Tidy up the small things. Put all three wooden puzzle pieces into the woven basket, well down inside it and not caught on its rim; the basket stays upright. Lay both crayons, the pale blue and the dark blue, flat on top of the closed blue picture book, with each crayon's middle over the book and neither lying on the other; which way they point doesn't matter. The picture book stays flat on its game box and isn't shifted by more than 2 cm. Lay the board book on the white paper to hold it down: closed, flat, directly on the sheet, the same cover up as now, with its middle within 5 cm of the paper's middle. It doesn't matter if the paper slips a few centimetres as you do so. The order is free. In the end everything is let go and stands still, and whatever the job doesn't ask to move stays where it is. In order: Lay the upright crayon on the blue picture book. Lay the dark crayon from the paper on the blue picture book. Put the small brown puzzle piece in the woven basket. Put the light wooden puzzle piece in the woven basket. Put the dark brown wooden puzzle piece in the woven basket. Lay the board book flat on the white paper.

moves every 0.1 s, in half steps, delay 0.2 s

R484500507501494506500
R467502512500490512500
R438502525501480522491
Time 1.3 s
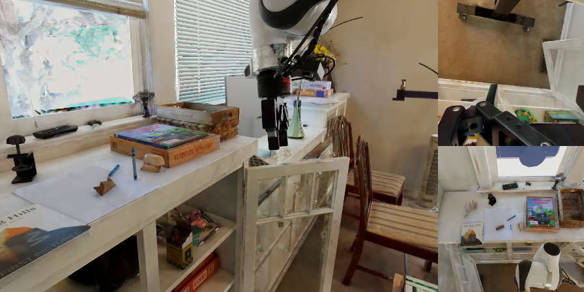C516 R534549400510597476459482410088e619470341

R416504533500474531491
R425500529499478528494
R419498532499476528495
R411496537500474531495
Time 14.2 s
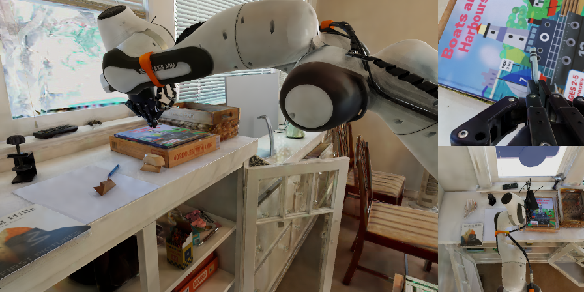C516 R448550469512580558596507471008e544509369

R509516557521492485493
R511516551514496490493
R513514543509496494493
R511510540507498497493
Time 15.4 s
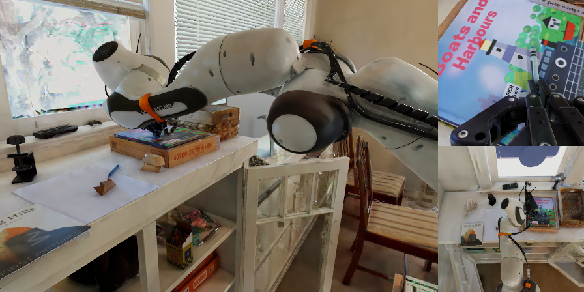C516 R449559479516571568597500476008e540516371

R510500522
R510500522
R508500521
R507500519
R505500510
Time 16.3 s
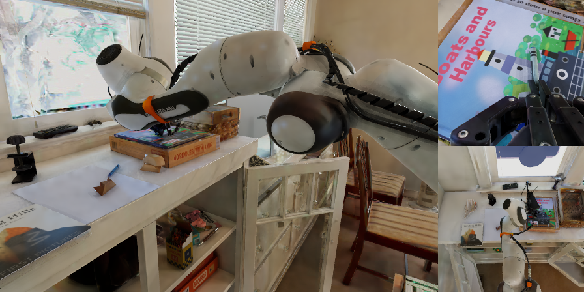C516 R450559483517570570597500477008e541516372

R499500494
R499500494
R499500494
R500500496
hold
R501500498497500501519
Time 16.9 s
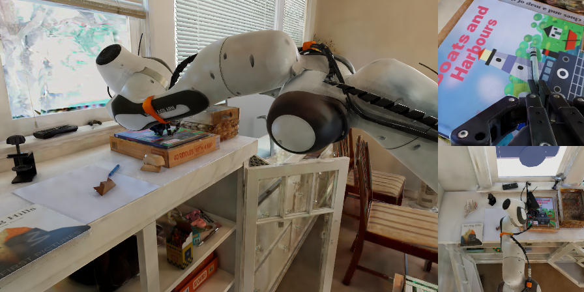C516 R449559483516570570597500477008e541516372

R503500499498500499519
R503500499498500499518
R503500499498500499509
R504498500
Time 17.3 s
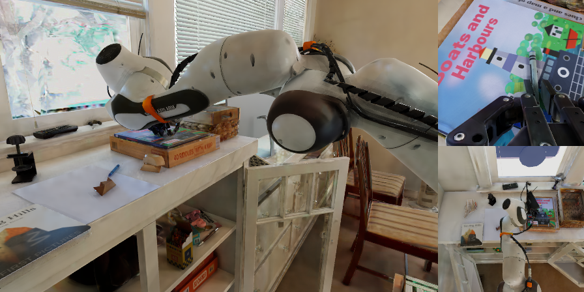C516 R449559482516570569597500477025e541516372

R504498500
R504498500
hold
hold
hold
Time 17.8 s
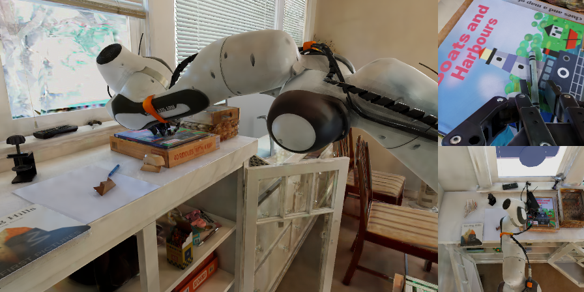C516 R449559483516570569597500477026e541516372

hold
hold
hold
hold
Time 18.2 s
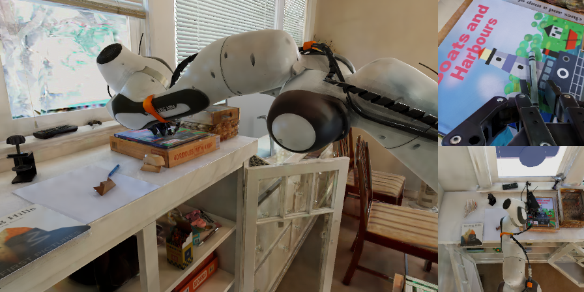C516 R450559483516571569597500477026e541516372

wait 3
R497480493
R496458488
R484448462496496502500
R471448440493494503500
R468458431491492504500
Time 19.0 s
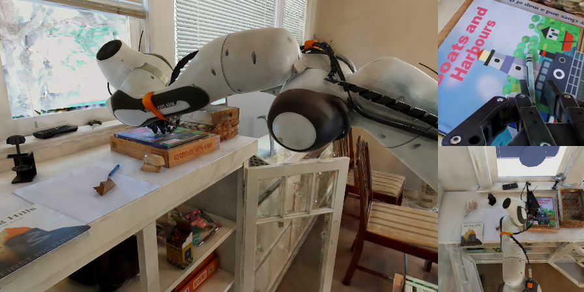C516 R450555481516571569597500477026e541515372

R464482421489490503500
R461506419487488502500
R462522417485488502500
R463532416483486501506
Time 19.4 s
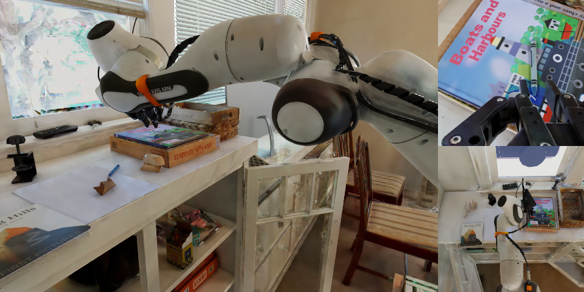C516 R444549470511575565598501482026e542512369

R467534413483486501506
R468532414483486501506
R468530412482486503500
R467530413482486503500
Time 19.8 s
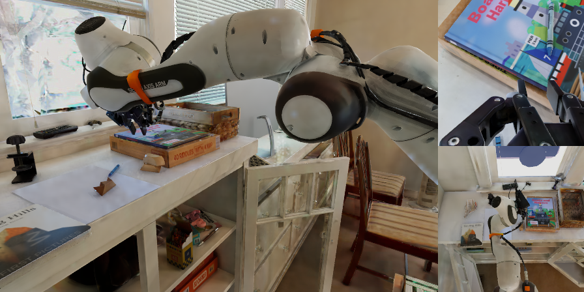C516 R436554456505581558600500490032e541510365

R468530414483486504500
R470528423485488502500
R474526432486488503500
R478522444489490503500
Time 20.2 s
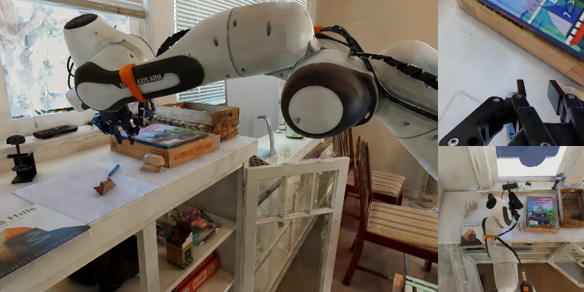C516 R431558444501586552600501496032e542509363

R482520456492492502500
R486516465493494503500
R491514476496496502500
R493512481496496502500
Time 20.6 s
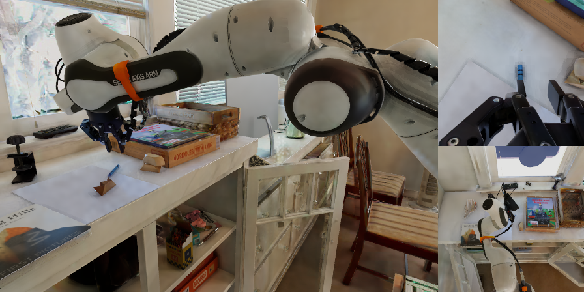C516 R428560435498588547600502501032e541508361

R493512484
R493512484496496502500
R493512484
R492512483
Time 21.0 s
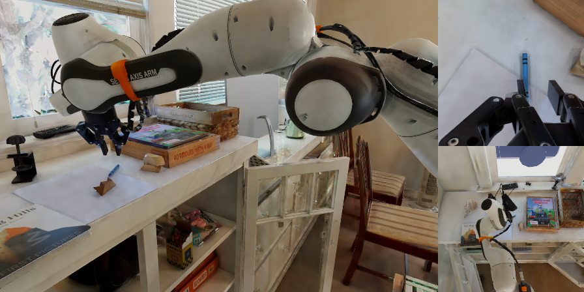C516 R427561433497589545600502502032e541508361

R492510486499496502500
R495508492
R498508496
R500506500
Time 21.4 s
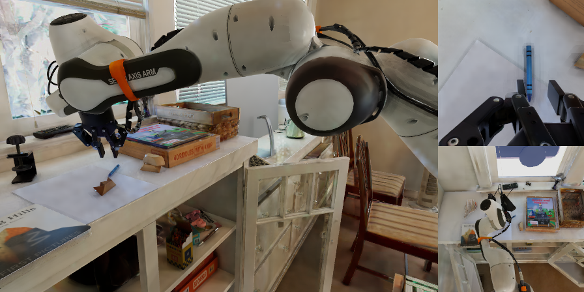C516 R426562430496590544600502504032e541508361

R499506502
R499506502
R499506502
R499504502
hold
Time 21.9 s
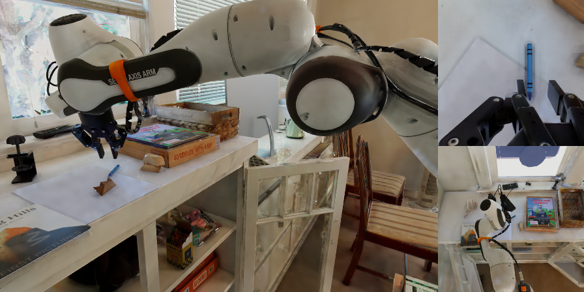C516 R426562430496590544600502504032e541508361

hold
hold
hold
hold
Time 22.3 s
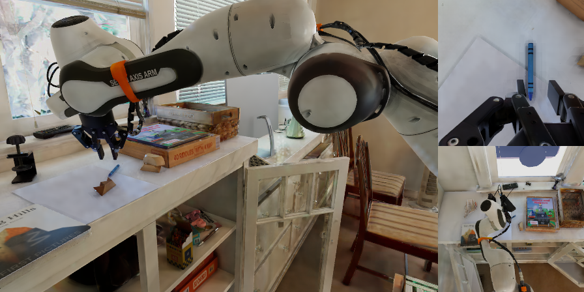C516 R426562430495590543600503505032e542507360

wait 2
R498516511499502497500
R497532520
R496546526499504494500
R494552529497502493500
R491542525
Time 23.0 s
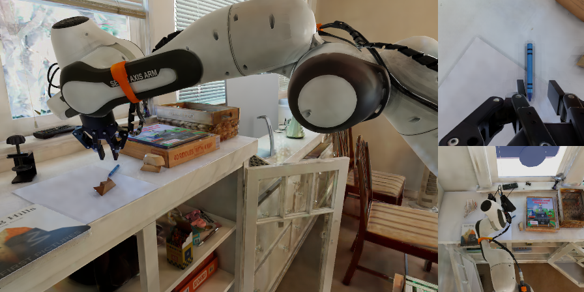C516 R426566432497590543600501504032e541508361

R488534523
R487526520
R487522518
R484522518
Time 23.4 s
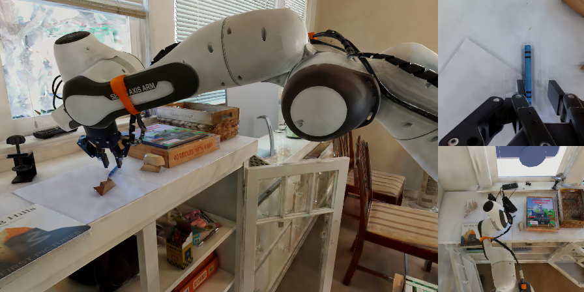C516 R427571434499590543600500503032e540511362

R484522518
R481524519
R482518517
R482516514
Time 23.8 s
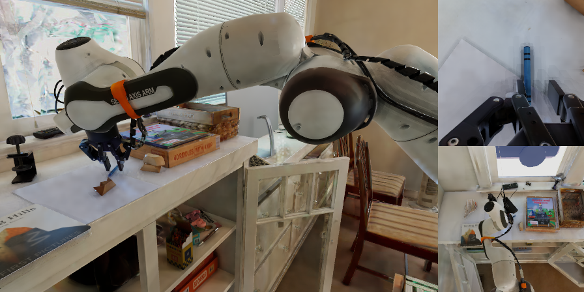C516 R427573435500590543600499503032e540512362

R482516514
R483512513
R484510511
R484508511
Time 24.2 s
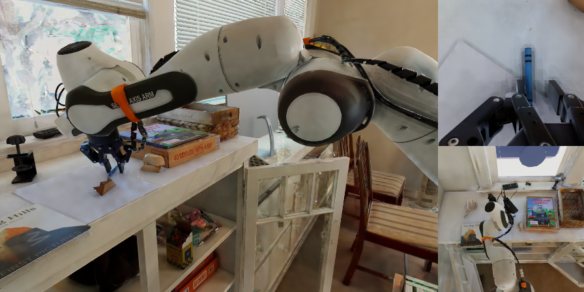C516 R427575436500590543600499503032e539512363

R484506511
R485506509
R485506509
R483506508
R486504508
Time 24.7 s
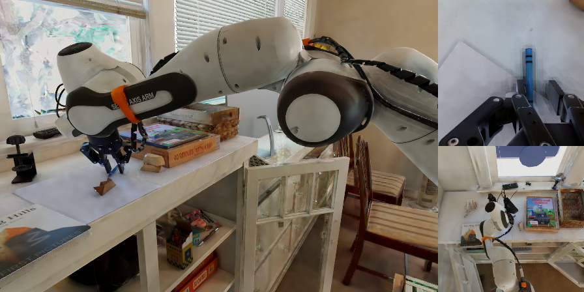C516 R427575436499590543600499503032e539513364

R489504503
R494504499
R498504496
R499504494
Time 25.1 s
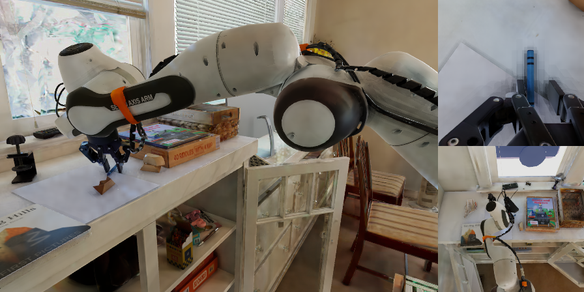C516 R425575438498590543600500504032e538515364

R500504493
R501504494
R503502492498502499468
R503500492498502499468
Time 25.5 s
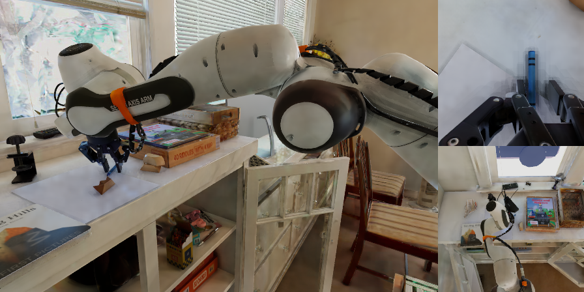C516 R425575438498590543600500504032e538515365

R503500492498502499471
R506502494498502499480
R506502494499502497490
R508502495499502497493
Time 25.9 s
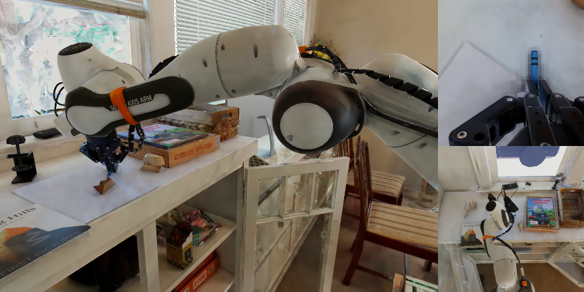C516 R424575437497590543600501504007e538516365

R508502495499502497493
R508502495499502497493
R508502495
R508502495
R509472485
R511444474500502500493
R528416485501514503493
R544392501503526507493
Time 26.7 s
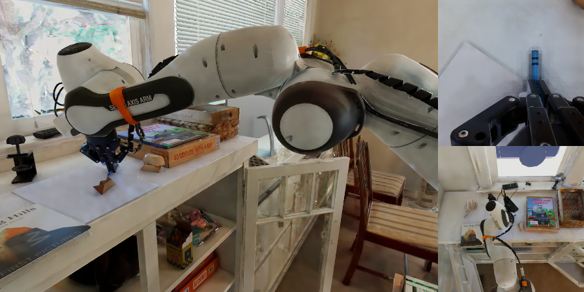C516 R424574437498591542600500504007e538515365

R562388525504538509493
R572396543505544510493
R566420546505542510493
R569434552505542510493
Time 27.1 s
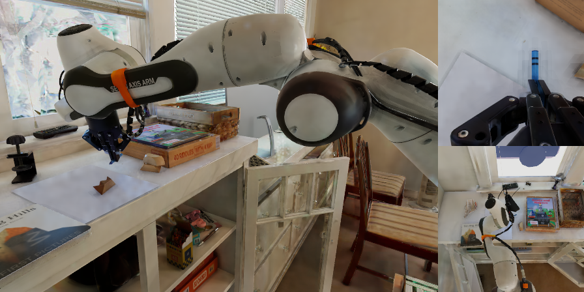C516 R430563439501591543600503492007e540512365

R571444556505544510493
R567448551505542508493
R572450551504544509493
R574448555504544509493
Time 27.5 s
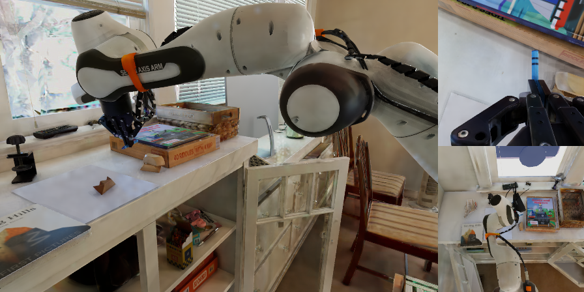C516 R438557447505590544596507473007e542509367

R567450551504542509493
R570454555505542510493
R570458558504544512493
R564462552504542512493
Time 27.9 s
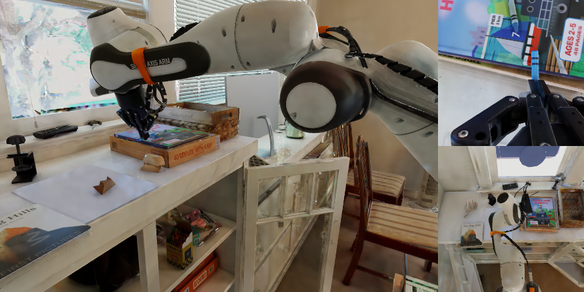C516 R448554457512590543588511454007e544509370

R564474549504540509493
R560480544504538509493
R545482530505528508493
R537492523504520505493
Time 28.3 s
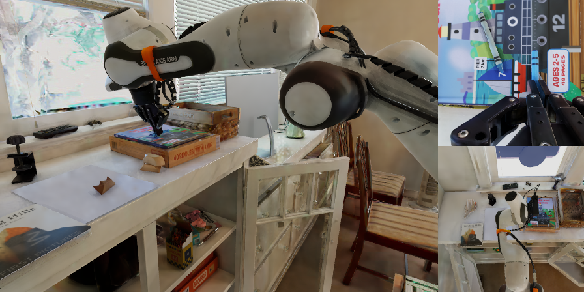C516 R455554464515590541579514441007e545508373

R534500517504512505493
R531506515504510505493
R530504516504508505493
R528494512504506505493
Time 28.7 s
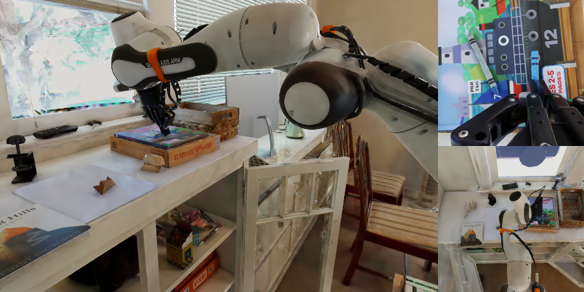C516 R458556468517590541576514436007e546508374

R525488509504506505493
R524486508504506505493
R524488508504504505493
R525492509504504505493
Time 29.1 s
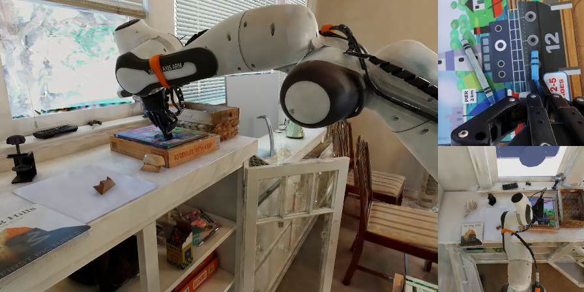C516 R460559469518590540575514436007e547507374

R525498509504504505493
R525498506504506505493
R525496506505506503493
R523498505503506502493
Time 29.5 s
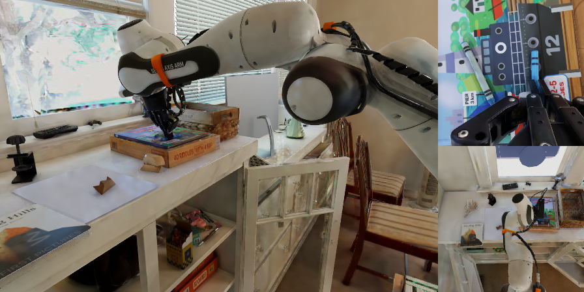C516 R460559470516590540575515436007e547506374

R522498502503506502493
R522498502503506502493
R522498502503506502493
R522498502503506502493
R522498502503506502493
R516496501503506502519
R510496499503506502519
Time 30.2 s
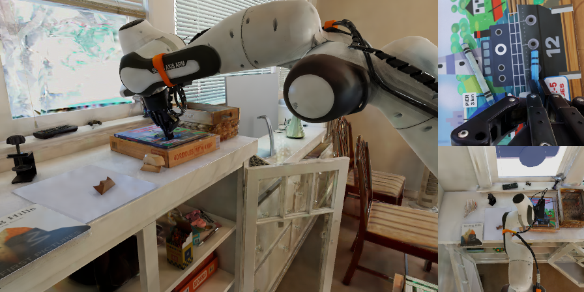C516 R460559470516590540575515436007e548506373

R504496498503506502518
R505498496504506500510
R505498496503506499500
R505498496503506499500
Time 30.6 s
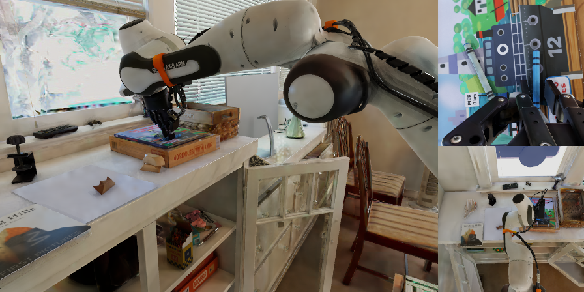C516 R460559470516590541575516436026e548506373

R505498496503506499500
R505498496503506499500
R505498496503506499500
R505498496503506499500
R505498496503506499500
R505498496503506499500
R505476491504506500500
R503452488504506500500
R500438474502516504500
R494424464503524507500
R493436465502536515500
